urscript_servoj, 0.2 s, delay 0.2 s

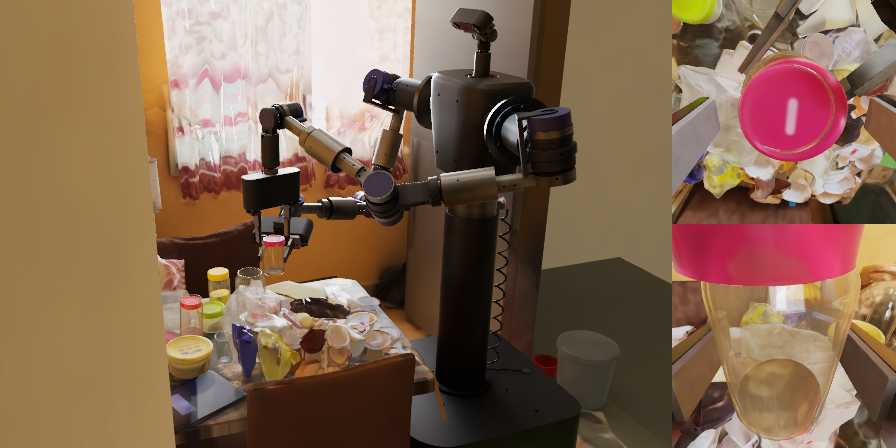R joints 112 -95 -85 -79 62 55 -68, 554 13 215, 46 86 -21, 88 -47 0, 59. L joints 10 103 -42 -45 -50 110 13, 552 14 279, 0 -1 -100, -97 -25 0, 77. Camera 978 1677 932, -32 -88 -34, -94 34 0
servoj([1.9617, -1.6588, -1.4774, -1.3757, 1.0896, 0.9520, -1.1857]) # right
rq_move(89) # right
servoj([0.1807, 1.8053, -0.7399, -0.7896, -0.8714, 1.9140, 0.2258]) # left
rq_move(38) # left

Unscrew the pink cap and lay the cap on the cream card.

rq_move(110) # right
rq_move(86) # left
